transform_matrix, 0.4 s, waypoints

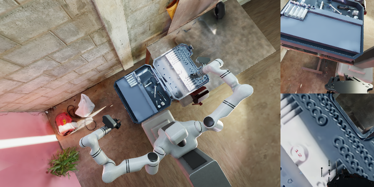R 313 -435 51, 1 0 -100, -58 -81 -1, 1. L 314 325 128, 1 -41 -91, -97 -24 10, 19. Camera 320 122 1086, 11 -6 -99, -51 -86 0
right matrix: 0.814 -0.581 0.009 0.313 -0.581 -0.814 0.005 -0.435 0.005 -0.009 -1.000 0.051; gripper: 0.001
left matrix: 0.255 -0.967 0.006 0.314 -0.882 -0.235 -0.408 0.325 0.396 0.099 -0.913 0.128; gripper: 0.019

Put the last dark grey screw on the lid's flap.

right matrix: 0.812 -0.583 0.001 0.312 -0.583 -0.812 0.003 -0.436 -0.001 -0.003 -1.000 0.053; gripper: 0.016
left matrix: 0.258 -0.966 0.005 0.314 -0.881 -0.237 -0.408 0.325 0.396 0.101 -0.913 0.128
